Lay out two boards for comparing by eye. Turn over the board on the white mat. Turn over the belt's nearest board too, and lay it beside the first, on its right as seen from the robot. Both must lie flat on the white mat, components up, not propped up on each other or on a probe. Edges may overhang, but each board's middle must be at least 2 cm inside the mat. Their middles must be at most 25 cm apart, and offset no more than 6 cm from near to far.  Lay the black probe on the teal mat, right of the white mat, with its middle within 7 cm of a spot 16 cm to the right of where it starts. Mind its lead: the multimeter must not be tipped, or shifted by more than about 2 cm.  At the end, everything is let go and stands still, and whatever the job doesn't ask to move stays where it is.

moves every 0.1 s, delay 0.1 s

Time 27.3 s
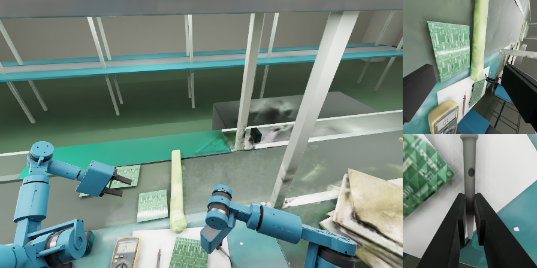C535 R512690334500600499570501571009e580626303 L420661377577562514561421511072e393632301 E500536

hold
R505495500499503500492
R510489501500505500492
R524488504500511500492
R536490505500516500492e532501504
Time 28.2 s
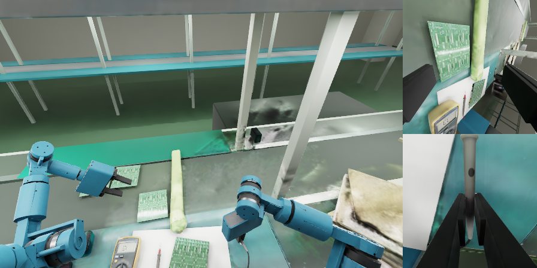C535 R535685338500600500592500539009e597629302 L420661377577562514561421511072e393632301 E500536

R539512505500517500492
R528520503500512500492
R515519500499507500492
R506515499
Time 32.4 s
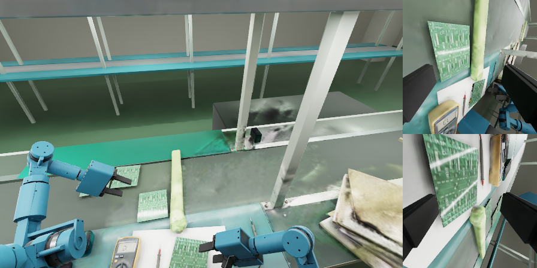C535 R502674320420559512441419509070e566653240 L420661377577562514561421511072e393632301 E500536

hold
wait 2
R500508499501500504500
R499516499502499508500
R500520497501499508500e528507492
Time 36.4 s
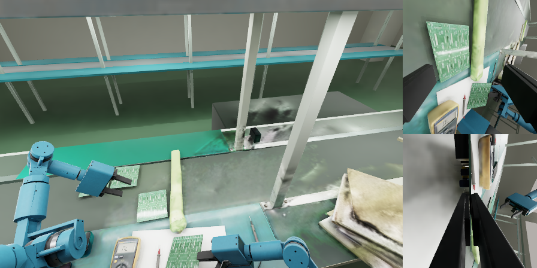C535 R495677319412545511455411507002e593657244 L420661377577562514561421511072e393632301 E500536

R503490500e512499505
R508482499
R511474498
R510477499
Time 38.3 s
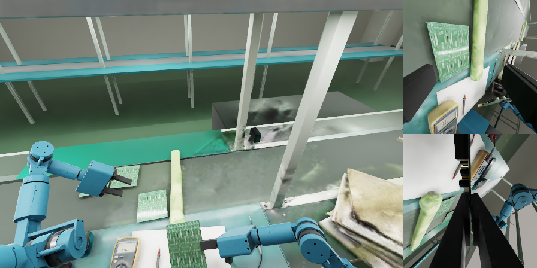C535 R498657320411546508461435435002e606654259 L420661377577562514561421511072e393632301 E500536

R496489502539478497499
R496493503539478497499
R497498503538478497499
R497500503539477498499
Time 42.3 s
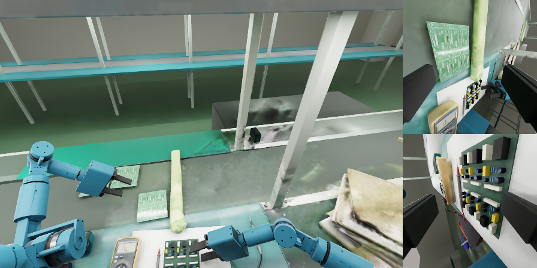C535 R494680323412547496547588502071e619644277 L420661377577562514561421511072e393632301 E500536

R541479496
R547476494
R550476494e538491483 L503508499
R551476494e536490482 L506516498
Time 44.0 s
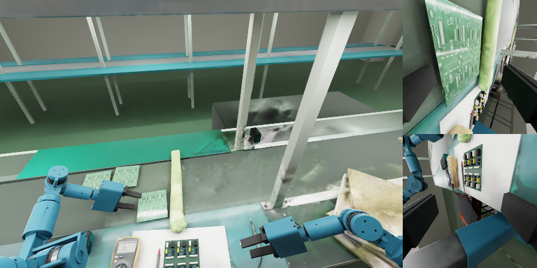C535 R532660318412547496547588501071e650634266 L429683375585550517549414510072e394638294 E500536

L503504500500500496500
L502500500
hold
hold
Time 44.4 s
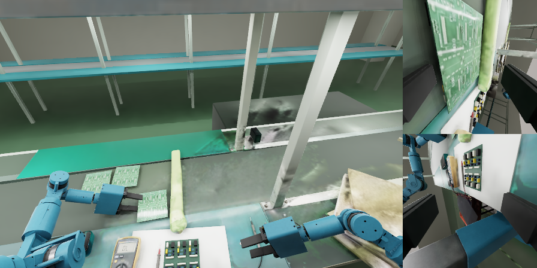C535 R532660318412547496547588501071e650634266 L430684375587545517544411510072e393637295 E500536

hold
L501499501
hold
L503500500
L505500501
L506500502
L507499502
L504499501
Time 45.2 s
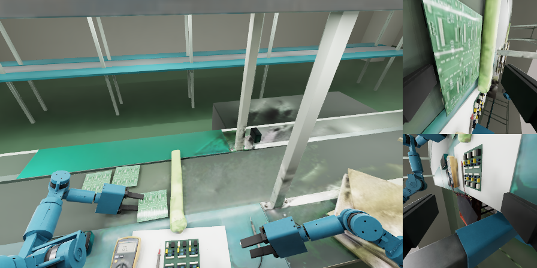C535 R532660318412547496547588501071e650634266 L431684376587545518545411509072e394637295 E500536

hold
hold
hold
L500497500500500500487
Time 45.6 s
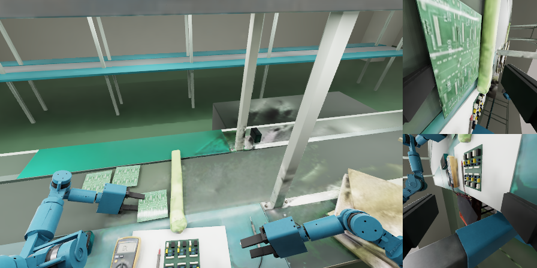C535 R532660318412547496547588501071e650634266 L432684376587545518544411509072e394637295 E500536

L501495500500500500487
L501493500500500500481
L501493500500500500485
L501493500500500500479
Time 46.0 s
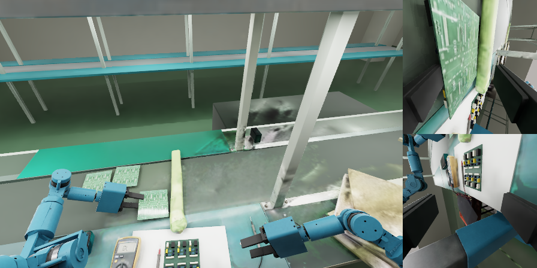C535 R532660318412547496547588501071e650634266 L432682376587546518545411510052e395637295 E500536

L501493500500500500484
L501493500501500500479
L501494500500500500484
L503494501500500500482
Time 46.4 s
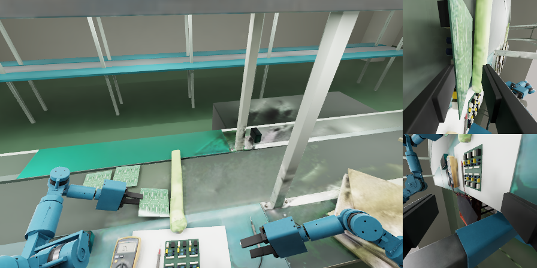C535 R532660318412547496547588501071e650634266 L433679377587546518545411509026e396637295 E500536

L504494501500500500487
L505497501500500500493
L505501501
L503501501500500500489
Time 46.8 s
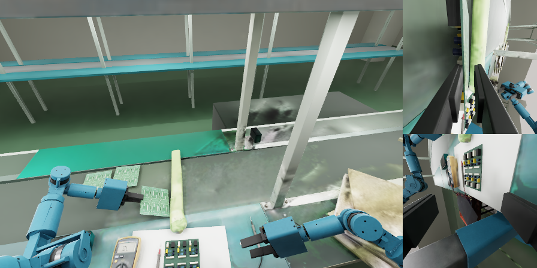C535 R532660318412547496547588501071e650634266 L434678377587546518545411509011e397637295 E500536

L501500500500500500490
L498496499
L496492499
L490482499
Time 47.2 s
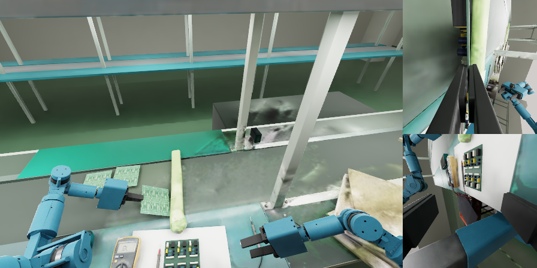C535 R532660318412547496547588501071e650634266 L434677377587546518545411509002e398637295 E500536

L486474498
L490469499
L496465500
L499472500
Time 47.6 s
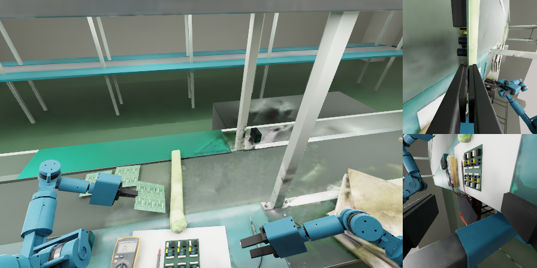C535 R532660318412547496547588501071e650634266 L430667375587546518545411510002e397637295 E500536

L500481501
L500491500
L500497500
hold
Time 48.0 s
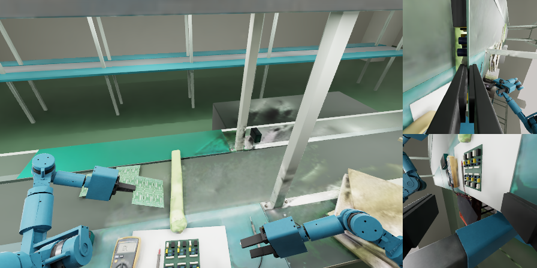C535 R532660318412547496547588501071e650634266 L430660376587546518545411510002e398636297 E500536

hold
L504496498505503501499
L508492494511506502499
L516486489521511504499
L522481484528516505499
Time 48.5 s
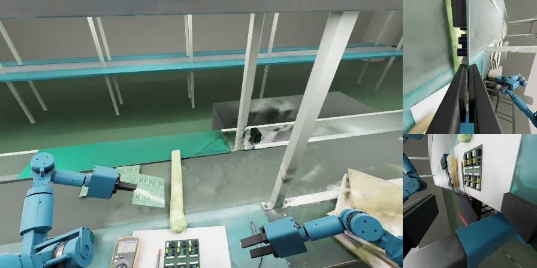C535 R532660318412547496547588501071e650634266 L432657374587546518547412495002e399637296 E500536

L527478480533519506499
L529476479536521507499
L531478478537522507500
L531481478538521507500e497511484
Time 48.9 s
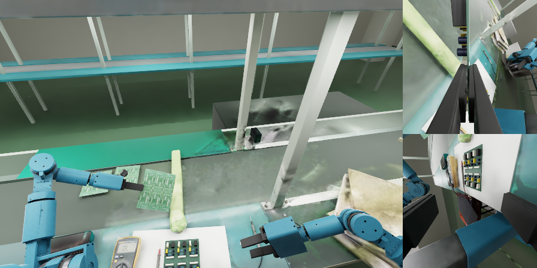C535 R532660318412547496547588501071e650634266 L444647366588546516545434440002e403641290 E500536

L532488476538521506500e495513481
L531495475537522506500
L532499476537522506500
L533502475537521506500
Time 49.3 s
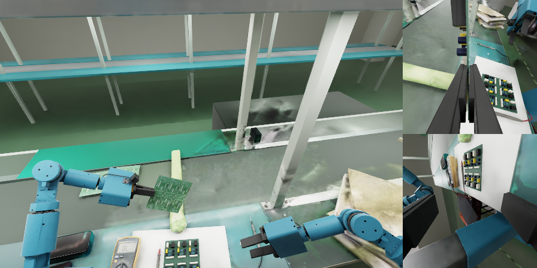C535 R532660318412547496547588501071e650634266 L457643357588546513522485403002e402646284 E500536

L534505474537521505500
L535506474537522505500e493511481
L537512473537522505499e491511480
L537518471537522505500
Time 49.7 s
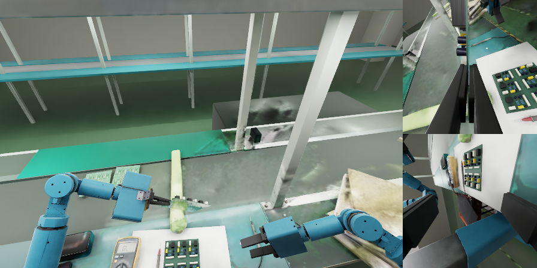C535 R532660318412547496547588501071e650634266 L472644346588546510489542410002e403650276 E500536

L539524469536522504499
L541529469536522503499
L539532470533520503500
L536532472530518503500e492507481
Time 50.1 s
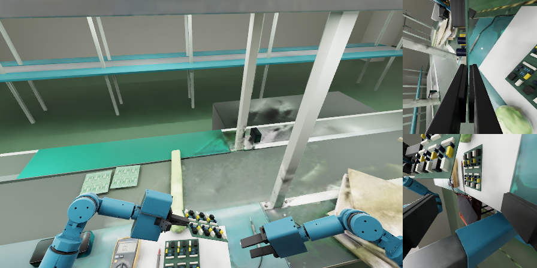C535 R532660318412547496547588501071e650634266 L489655334589546507462581455002e402655266 E500536

L529533477523515503500e489505486
L521536481517512503499
L514531488511507501499
L509529492506504500499
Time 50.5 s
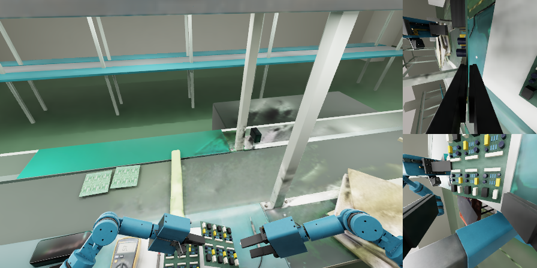C535 R532660318412547496547588501071e650634266 L500668326588547505454588492002e400657260 E500536

L504522496503502500499
L501516498
L501507499
Le495499502
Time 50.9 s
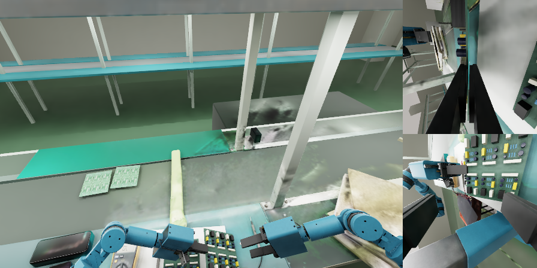C535 R532660318412547496547588501071e650634266 L502677324588547504453588497002e400658257 E500536

Le495499502
hold
hold
hold
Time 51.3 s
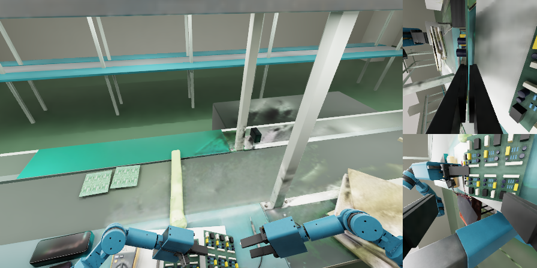C535 R532660318412547496547588501071e650634266 L502678324588547504453588497002e399658257 E500536

L501500500500500500514
L502500500500500500512
L502500501500500500520
L502501500500500500514
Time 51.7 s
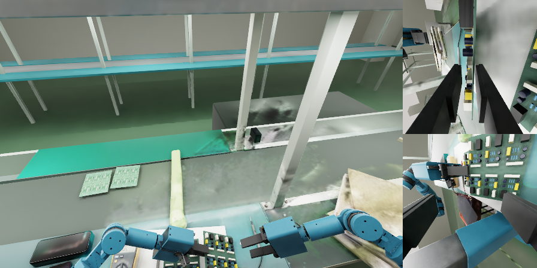C535 R532660318412547496547588501071e650634266 L502678324588547504453588497018e399658257 E500536

L502501500500500500521
L502501500500500500515
L503502500500500500521
L503502500500500500515
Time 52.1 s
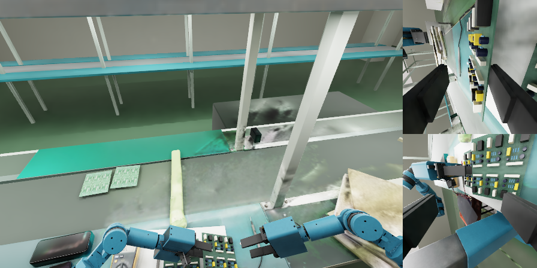C535 R532660318412547496547588501071e650634266 L503678324588547504453588497048e399658257 E500536

L503501500500500500520e497499503
L504501500500500500515e497499504
L502504500500500500506
L501506500
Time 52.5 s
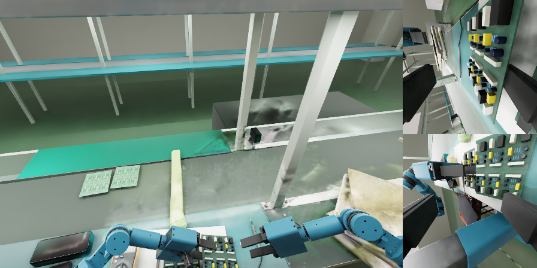C535 R532660318412547496547588501071e650634266 L505679324588547504454588497072e399657258 E500536

L500505500
L500503499
L498501499
L496499500
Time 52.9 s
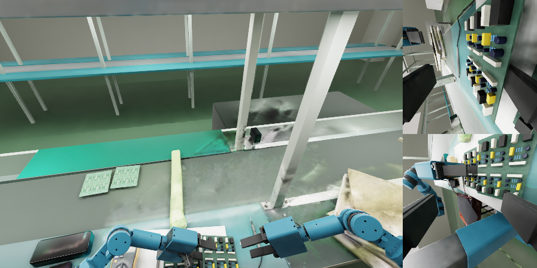C535 R532660318412547496547588501071e650634266 L505680324588547504454589497072e399657258 E500536

L492496500
L489493499
L484484499
L480475499
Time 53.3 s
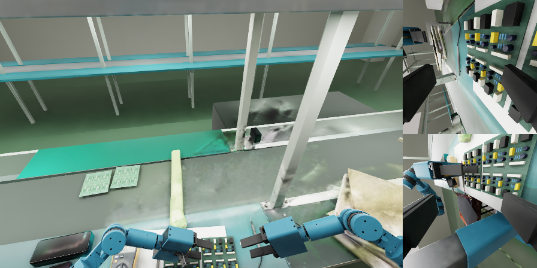C535 R532660318412547496547588501071e650634266 L501678324588546504454589497072e396657258 E500536

L478470499
L477469499
L483477500e481495509
L489484501e485496508
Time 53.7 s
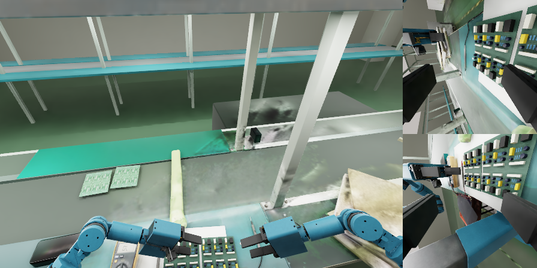C535 R532660318412547496547588501071e650634266 L492666323588546504454589497072e390656259 E500536

L494493500
L498498500
hold
hold
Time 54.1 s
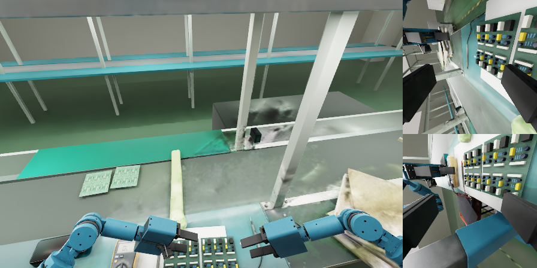C535 R532660318412547496547588501071e650634266 L490663324588546504454589497072e386655260 E500536

hold
hold
hold
hold
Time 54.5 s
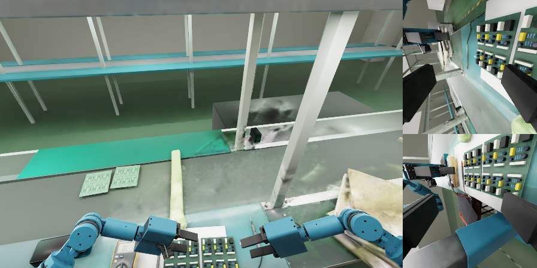C535 R532660318412547496547588501071e650634266 L490663324588546504454589497072e386655260 E500536

hold
hold
hold
hold
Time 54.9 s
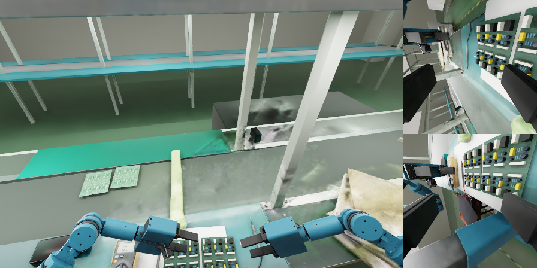C535 R532660318412547496547588501071e650634266 L490663324588546504454589497072e386655260 E500536

hold
hold
hold
hold
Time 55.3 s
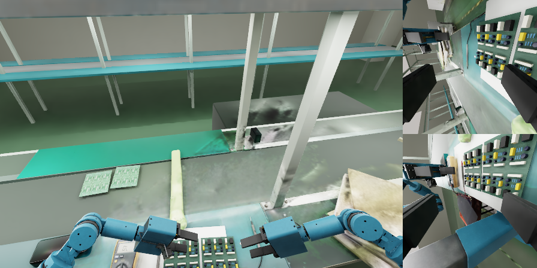C535 R532660318412547496547588501071e650634266 L490663324588546504454589497072e386655260 E500536

done
